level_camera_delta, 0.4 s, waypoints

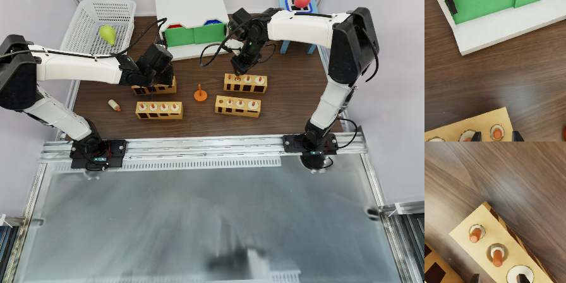R 106 645 574, -16 97 17, 72 0 70, 29. L -181 637 562, 14 68 72, 98 1 -19, 23. Camera 746, 0 92 39, 100 0 0

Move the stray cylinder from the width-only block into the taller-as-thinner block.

R499518501500500500499 L500500500500500500501
